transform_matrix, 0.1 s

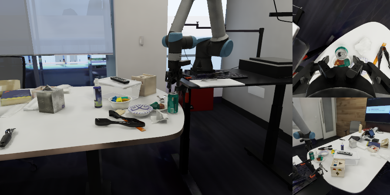R 326 334 165, 0 0 -100, 77 63 0, 85. Camera 712 1554 478, -17 -94 -29, -98 18 -1
matrix: -0.633 0.774 0.000 0.326 0.774 0.633 -0.003 0.334 -0.002 -0.002 -1.000 0.165; gripper: 0.085

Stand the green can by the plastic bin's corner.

matrix: -0.635 0.772 -0.001 0.325 0.772 0.635 -0.003 0.335 -0.002 -0.002 -1.000 0.164
